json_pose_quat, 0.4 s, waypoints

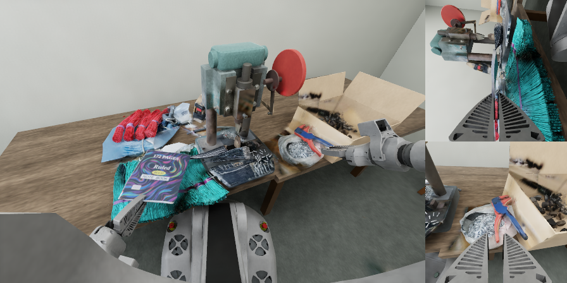R 243 -416 70, 74 14 -66, 24 -97 7, 30. L 50 244 44, 95 -30 -6, -7 -4 -100, 6. Base. Camera -228 25 532, 75 0 -67, 0 -100 0
{"right": {"position": [0.243, -0.416, 0.070], "rotation": [0.018, -0.903, -0.126, -0.410], "gripper": 0.030}, "left": {"position": [0.050, 0.244, 0.044], "rotation": [0.390, -0.447, 0.574, -0.564], "gripper": 0.006}, "base": [0.000, 0.000, 0.000]}

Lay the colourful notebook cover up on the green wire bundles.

{"right": {"position": [0.249, -0.418, 0.064], "rotation": [0.017, -0.902, -0.127, -0.413], "gripper": 0.032}, "left": {"position": [0.010, 0.193, 0.001], "rotation": [0.429, -0.460, 0.534, -0.564], "gripper": 0.000}, "base": [0.000, 0.000, 0.002]}
